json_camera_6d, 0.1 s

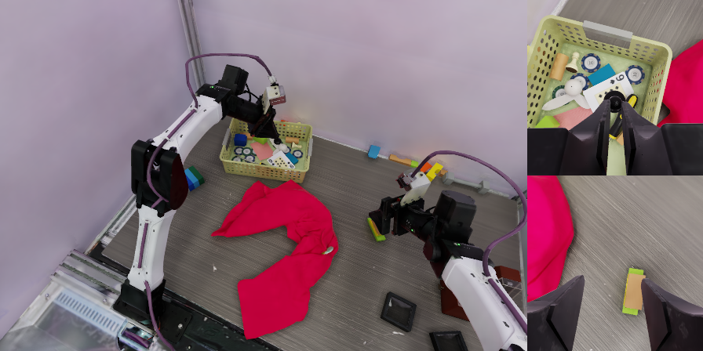R 311 92 745, -33 -38 86, 93 -28 23, 56. L 34 -130 857, 85 22 47, 12 81 -58, 13. Camera 803, 0 -58 -82
{"right": {"position": [0.311, 0.092, 0.745], "rotation": [-0.154, -0.880, -0.449, 0.931, -0.281, 0.233], "gripper": 0.056}, "left": {"position": [0.034, -0.130, 0.857], "rotation": [0.509, -0.551, -0.661, 0.116, 0.805, -0.582], "gripper": 0.013}}

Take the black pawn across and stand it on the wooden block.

{"right": {"position": [0.273, 0.076, 0.744], "rotation": [-0.202, -0.835, -0.511, 0.843, -0.414, 0.343], "gripper": 0.057}, "left": {"position": [0.053, -0.098, 0.831], "rotation": [0.489, -0.515, -0.704, -0.031, 0.796, -0.604], "gripper": 0.006}}
